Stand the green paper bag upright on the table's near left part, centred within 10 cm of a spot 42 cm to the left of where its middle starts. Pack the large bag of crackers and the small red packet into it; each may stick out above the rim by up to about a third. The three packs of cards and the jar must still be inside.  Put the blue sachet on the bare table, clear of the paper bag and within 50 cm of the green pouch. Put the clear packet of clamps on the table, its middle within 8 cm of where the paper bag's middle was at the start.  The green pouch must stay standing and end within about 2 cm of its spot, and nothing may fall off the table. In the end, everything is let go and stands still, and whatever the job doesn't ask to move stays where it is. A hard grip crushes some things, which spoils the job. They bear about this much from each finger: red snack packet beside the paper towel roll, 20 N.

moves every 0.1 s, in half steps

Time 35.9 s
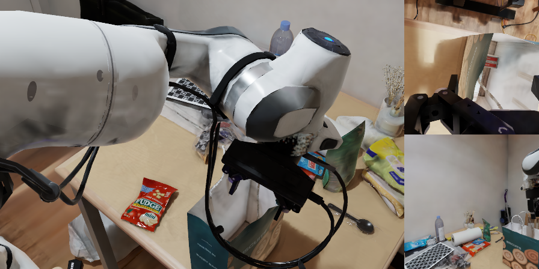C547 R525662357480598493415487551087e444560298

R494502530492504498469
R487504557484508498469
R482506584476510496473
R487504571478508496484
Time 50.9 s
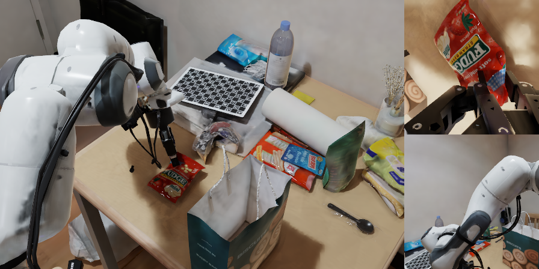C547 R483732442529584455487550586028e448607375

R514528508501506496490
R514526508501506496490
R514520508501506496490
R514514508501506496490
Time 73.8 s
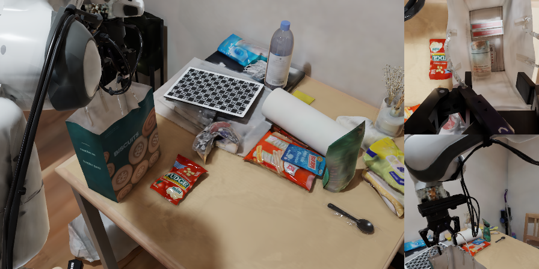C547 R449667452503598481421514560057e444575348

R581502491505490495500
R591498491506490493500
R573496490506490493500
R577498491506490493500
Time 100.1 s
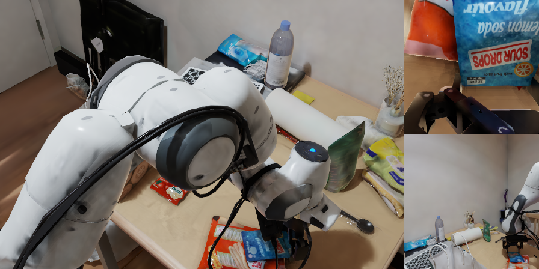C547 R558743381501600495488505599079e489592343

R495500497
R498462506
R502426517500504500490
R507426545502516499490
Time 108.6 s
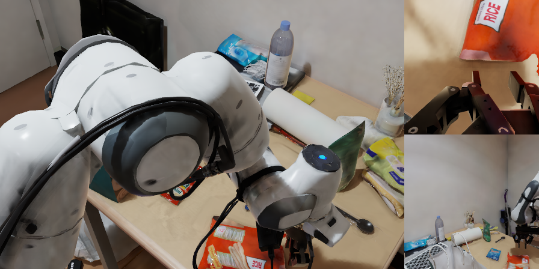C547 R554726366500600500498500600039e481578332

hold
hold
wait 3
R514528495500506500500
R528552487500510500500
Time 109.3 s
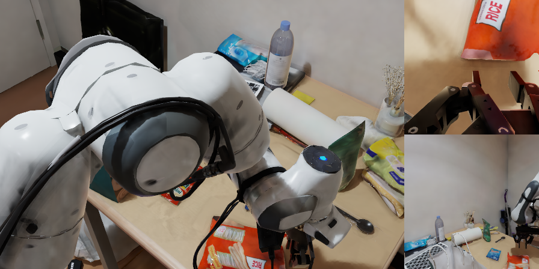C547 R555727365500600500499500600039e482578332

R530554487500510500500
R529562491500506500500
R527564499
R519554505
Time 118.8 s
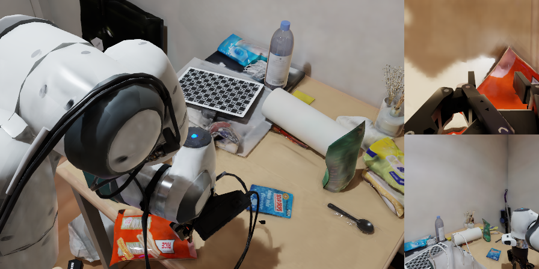C547 R498729382501600500428500430050e467569329

R436490467480442499500
R425482463478456496500
R422474461477460494500
R427472462479464492500
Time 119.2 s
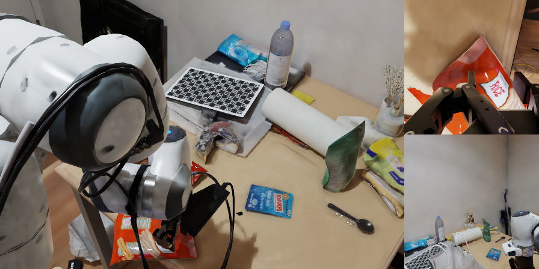C547 R485730377502599490447492415050e461567328

R428470460477466492500
R426470460477466492500
R436472467480470490500
R436474467476468489500
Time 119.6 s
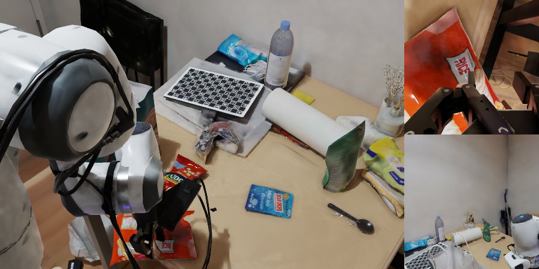C547 R472727370507598480462483409050e453565326

R435474466474462489500
R443476472472458488500
R453478481473456486500
R468480487473454486500
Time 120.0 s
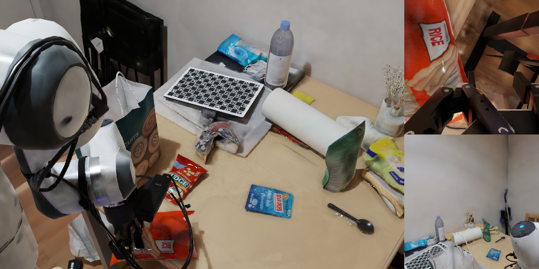C547 R462726364517593468481471406050e447564326

R477482494473454486500
R484484504473454486500
R487486511473452486500
R488490515472452488500
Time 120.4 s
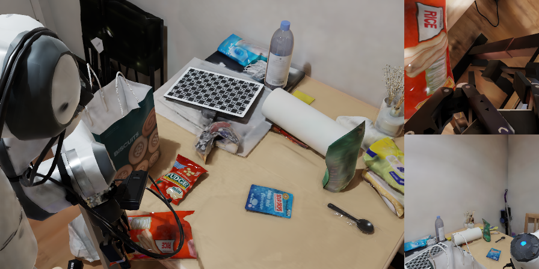C547 R459723361532587462500460408050e444564327

R487496517471452492500
R489500520469452492500
R490500522467452493500
R489502526467452493500
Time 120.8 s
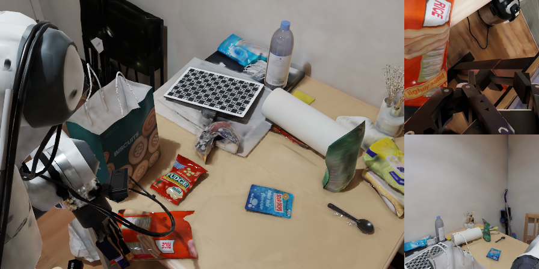C547 R458722361547579460518448417050e443566332

R486502527467452493500
R483502533467452493500
R483502535464452495500
R477502546462452494500
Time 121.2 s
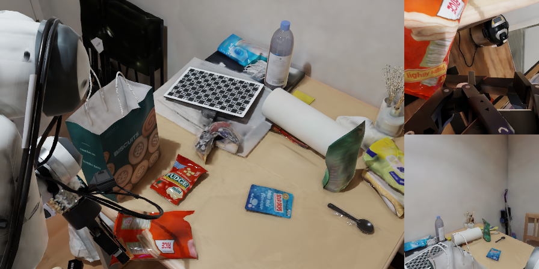C547 R457722363560570462533435431050e443569339

R473502555460454496500
R469502562462458496500
R468504564464464497500
R472506559468470498500
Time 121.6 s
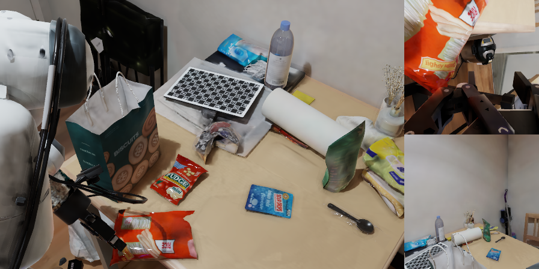C547 R454721369571562466542424450050e442573346

R480508544475480500500
R483508539477484500500
R487506534479484501500
R484504535480484499500
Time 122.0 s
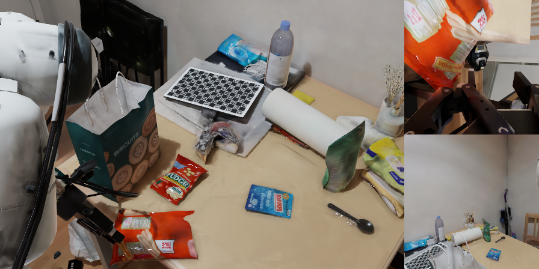C547 R453721373574558467545420460050e441577351

R483502533482484499500
R483502533482486499500
R483502533482486499500
R486502529484488500500
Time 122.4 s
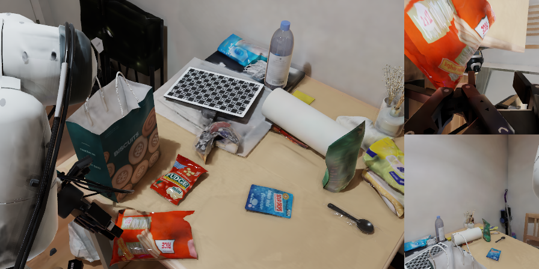C547 R451721376577556469546418467050e440579353

R488504524485492500500
R489504518487496501500
R492504514489498501500
R493504513491498502500
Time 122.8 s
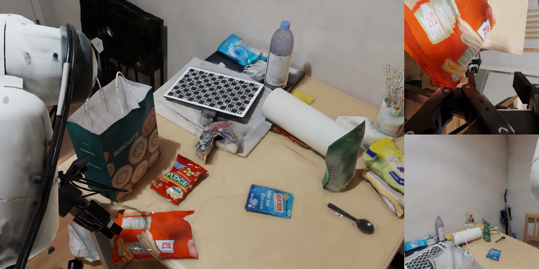C547 R451721377578555470547417470050e440580355

R493504513491498502500
R493502511493498502500
R494502507
R496502501
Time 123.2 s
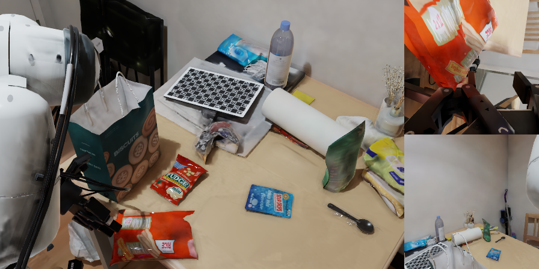C547 R450722379578554469548416473050e440581356

hold
hold
hold
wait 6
R491512512492488498500
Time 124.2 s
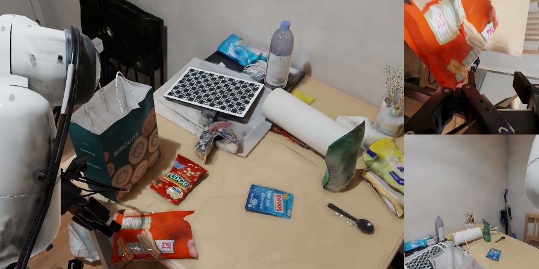C547 R450722379578554469548416474050e440582357

R479526523485476496500
R467540537479464492500
R459554547477456492500
R459568545477458492500
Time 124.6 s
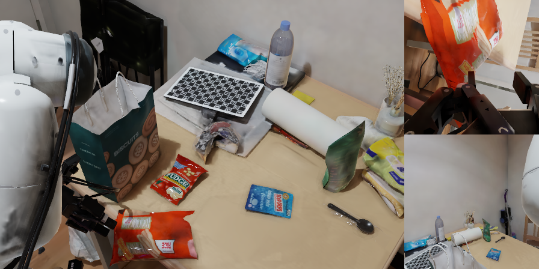C547 R446725382583550477549414489050e437587362

R466576543479462492500
R483590533485476494500
R495600526491486494500
R521584516495492486500
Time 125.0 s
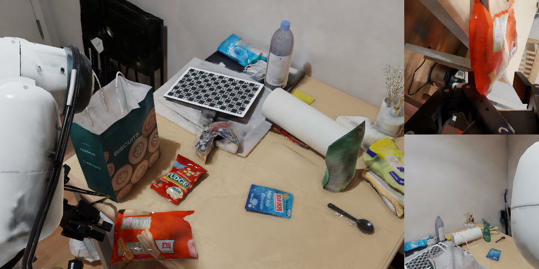C547 R442735385587547484548412501050e433597369

R541564509499496479500
R552540506501496473500
R550524505505496474500
R542516505506496477500
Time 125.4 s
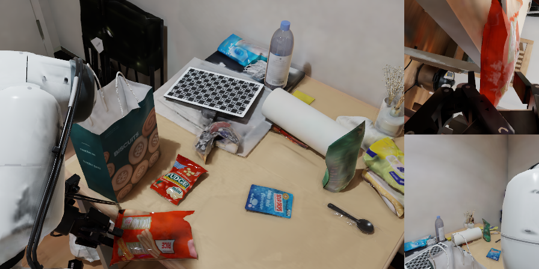C547 R450741384591538483539408504050e432605374

R527512507507496483500
R523510508506496485500
R520508510508496486500
R523508508508496486500
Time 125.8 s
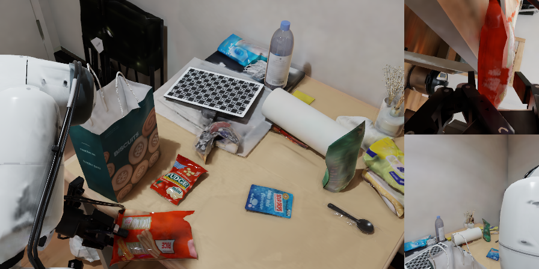C547 R453740384593533482534406503050e431608375

R523510506506494485500
R523510506506494485500
R523510506506494485500
R519510507507494489500
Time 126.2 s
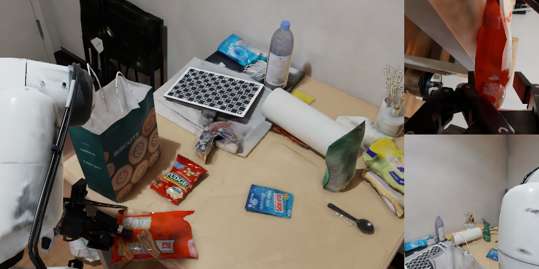C547 R456740384594528482529404503050e430609375

R513512507506494491500
R508510508506494493500
R506508510506494493500
R506508510506494493500
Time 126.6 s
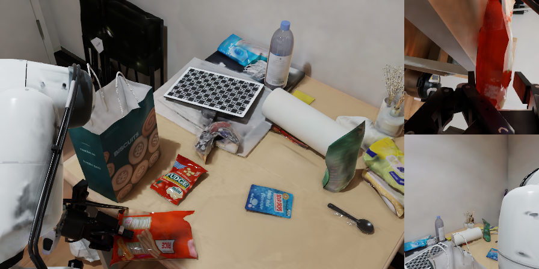C547 R457740384595527483528404503050e430610376

R506508510505496495500
R504510507505496495500
R501508504
R501504502
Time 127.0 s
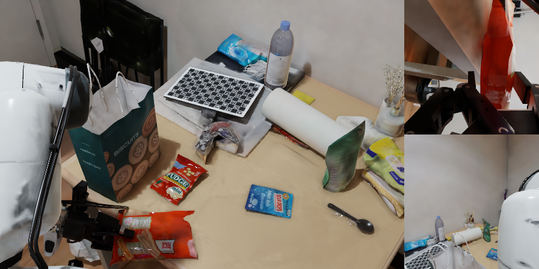C547 R457742384596525485526403501050e428612376

hold
hold
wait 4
R498474499499500498500
R498452501500500492500
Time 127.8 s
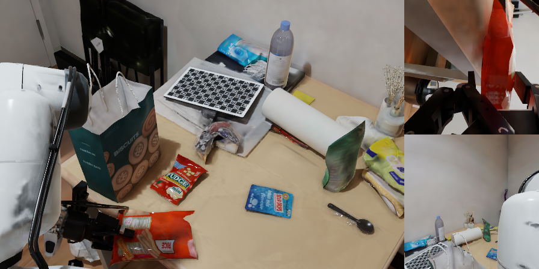C547 R457741385596524486524403501050e428612376

R496430501500500492483
R490416499500502494483
R489430493499502498487
R492448490
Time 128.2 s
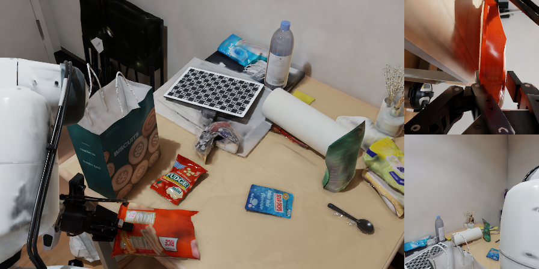C547 R457733387597520486520402499033e428608375

R493472488496502501490
R493488486494502500490
R493492486494502500493
R493492486494502500500
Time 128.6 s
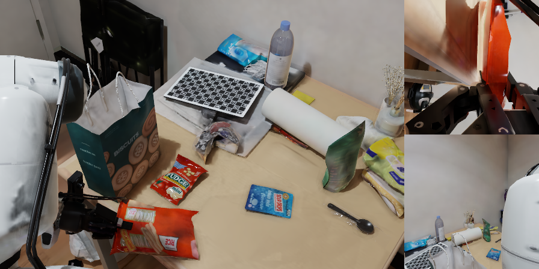C547 R457732387597520487520402498023e427606374

R500474485494502500500
R508454486494502500500
R516436486494502500500
R521422485493502502500
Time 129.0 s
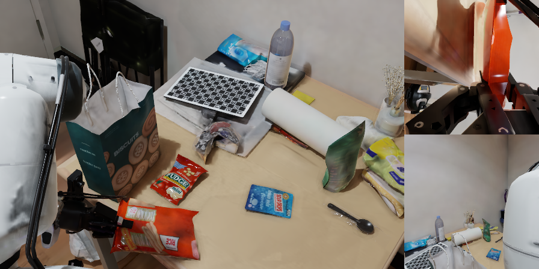C547 R458729387597519487519402499023e428604372

R538410473493504502500
R552402460495504505500
R565400449495504505500
R570400440494504507500
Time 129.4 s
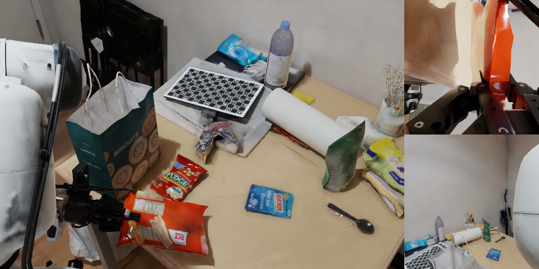C547 R465717384598517486517402499023e431594367

R550428451496502507500
R528454464495500509500
R510476478495500509500
R500490485495498509500
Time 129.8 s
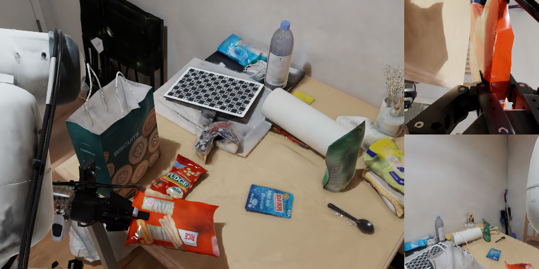C547 R470710380597517486517402499023e433586361

R497496489496500507500
R498498491496500507500
R500496494497502505500
R502494494
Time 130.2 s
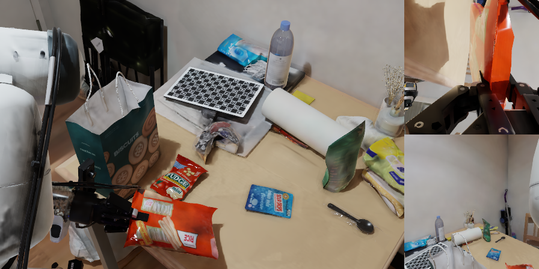C547 R470710379597519486520402501023e434585360

R501496496
R499498496
R497500497
hold
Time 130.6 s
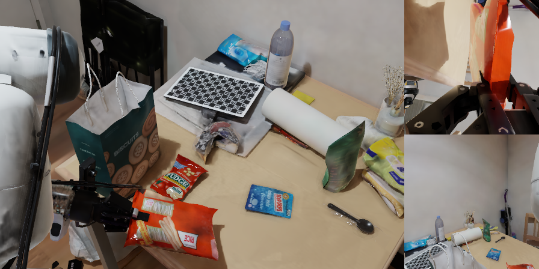C547 R470710379597520485521402501023e434584359

hold
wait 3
R526490497
R554476492502500499500
R580464488
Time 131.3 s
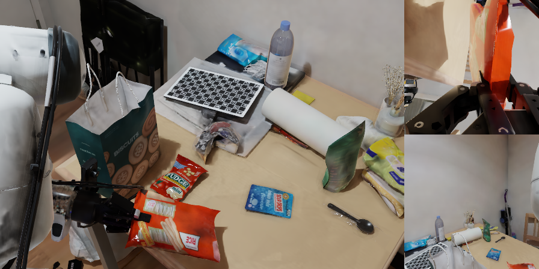C547 R473709378597520484520402501023e435583358

R572466492502498499500
R579462492504496499500
R578458494505494497500
R587454492505492497500
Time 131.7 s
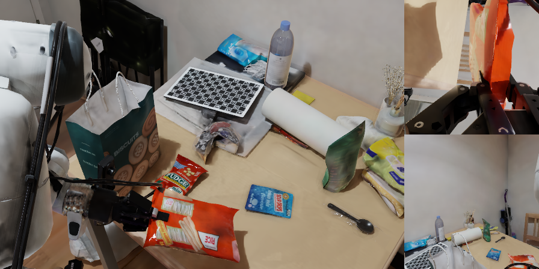C547 R484704375597518483518402499023e439578353

R569462496502494499500
R574462495502494499500
R577458498504494499500
R585454498505494497500
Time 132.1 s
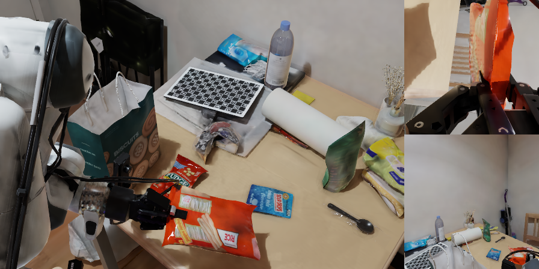C547 R494699374597517484517401498023e441574347

R571462498504494499500
R581448513505494497500
R593432531505494495500
R588420567504502509500
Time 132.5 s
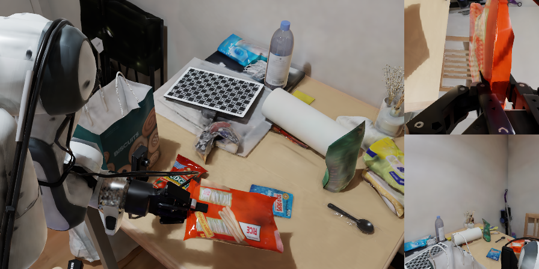C547 R506692375597516484515401496023e444570340

R576414595503510526500
R544422613502512530500
R521430615503510528500
R502448608502510523500
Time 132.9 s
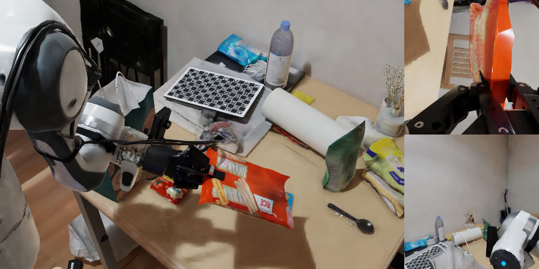C547 R513680389593529479528404494023e445565331

R496474578500506516500
R494484577500508516500
R491486580497508518500
R487484594499510520500
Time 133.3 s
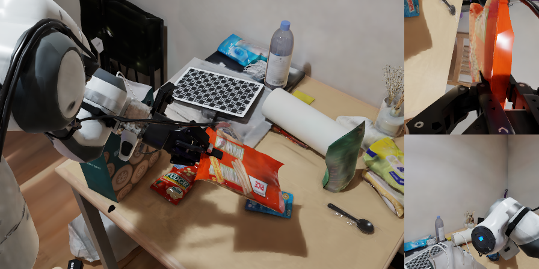C547 R511675399589537475536407492023e444565331

R492490583498508516500
R491490587498508514500
R493492589496510515500
R489488596495512517500
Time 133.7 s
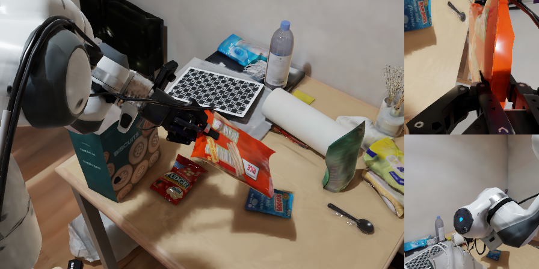C547 R509672410585546473545411490023e445567334

R493490579495510511500
R493486581495512511500
R491486582494512513500
R486482591493514517500
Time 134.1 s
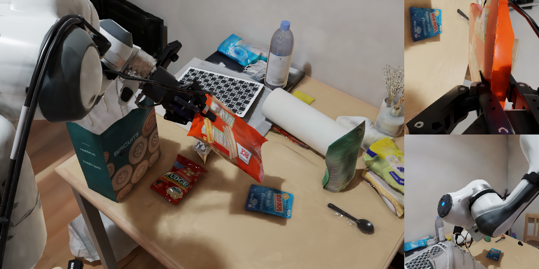C547 R507668421580553470552415488023e447569339

R490486576494512513500
R482482576494514513500
R474480574494516515500
R464474581493516519500
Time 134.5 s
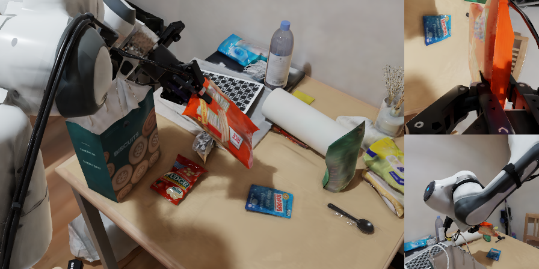C547 R504663431573560467558420485023e448573345

R470482567492514514500
R449468567496514515500
R428456568497516518500
R402440559502516517500
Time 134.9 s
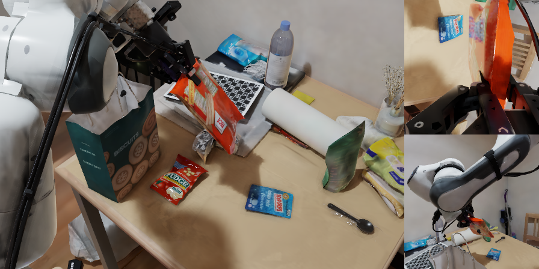C547 R495656440565566463565426481023e448577350

R384430548504516518500
R375428527504516516500
R373428510503516513500
R374430500503516511500
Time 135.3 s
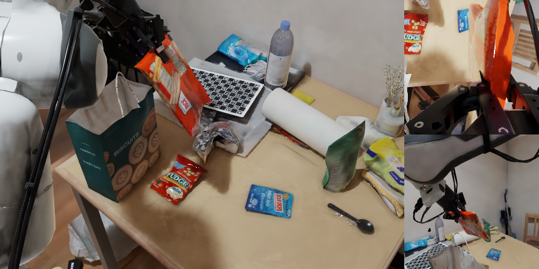C547 R476643444557573463570433476023e443577352

R375430494506518510500
R375430489508520510500
R375428489508520510500
R388440495509518513500
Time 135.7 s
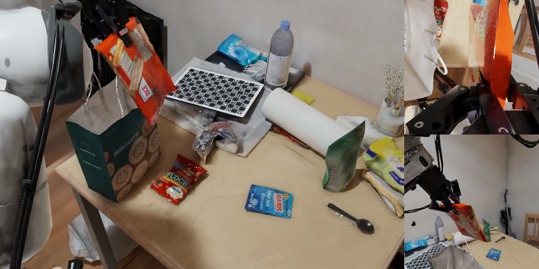C547 R456631443550579464574440470023e439577352

R406454504509516515500
R428472508507514514500
R450486509504514509500
R461498514503512511500
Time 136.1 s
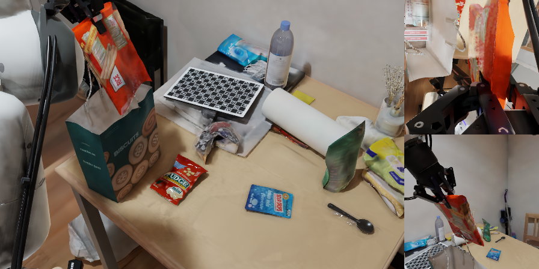C547 R445624443543584467578447465023e437577352

R466508518503512511500
R468512520503512511500
R472514519503510511500
R476514519504510509500
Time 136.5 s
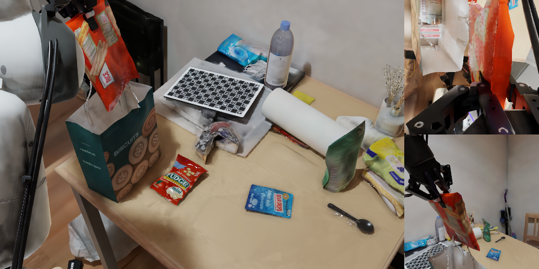C547 R440623444537588469581453464023e436578352

R478516519504510509500
R480516522504510509500
R481518524504510509500
R486518523504510507500
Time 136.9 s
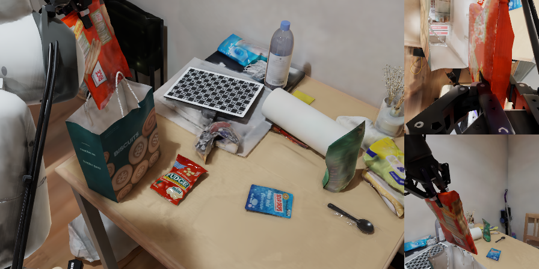C547 R437622445533590470583458463023e436578353

R490520522503510505500
R495520519503510503500
R497522518501510502500
R500522516502510501500
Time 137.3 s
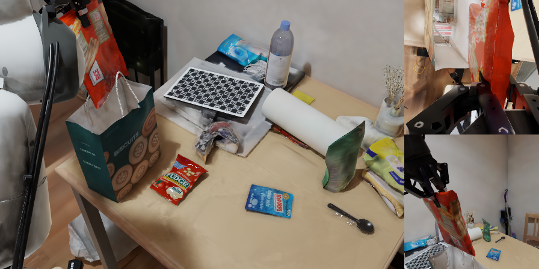C547 R436622446531590471583459462023e436578353

R500522515500508500500
R500522515500508500500
R501520513500508500500
R501514511
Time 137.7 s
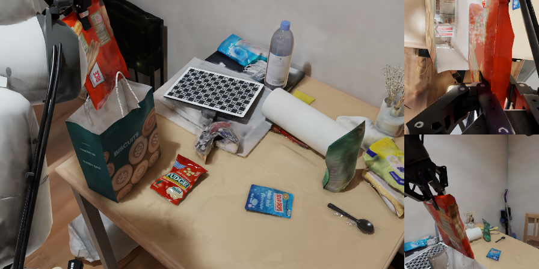C547 R436624447531590470582459460023e437580354

R500506506
hold
R499494498
R499494496
